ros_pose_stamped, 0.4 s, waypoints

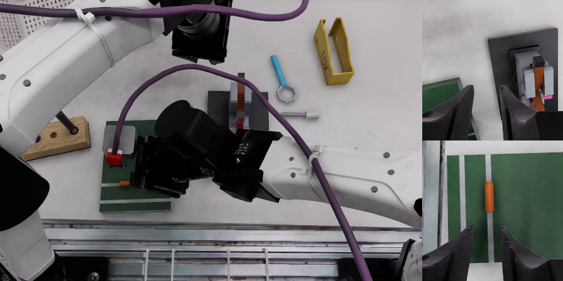R 162 135 75, 1 81 -59, 100 -1 1, 26. L 348 33 176, 45 -11 -89, -18 -98 3, 28. Camera -3 17 690, 36 1 -93, 1 -100 -1
right_pose: {position: {x: 0.1616, y: 0.1345, z: 0.0752}, orientation: {x: -0.631, y: -0.630, z: -0.324, w: 0.317}}
right_gripper: {position: 0.0265}
left_pose: {position: {x: 0.3476, y: 0.0330, z: 0.1758}, orientation: {x: 0.967, y: -0.082, z: 0.237, w: 0.036}}
left_gripper: {position: 0.0277}

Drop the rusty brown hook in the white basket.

right_pose: {position: {x: 0.1456, y: 0.0450, z: 0.0984}, orientation: {x: -0.629, y: -0.643, z: -0.312, w: 0.307}}
left_pose: {position: {x: 0.3510, y: -0.0304, z: 0.1522}, orientation: {x: 0.975, y: -0.015, z: 0.221, w: 0.001}}
left_gripper: {position: 0.0268}
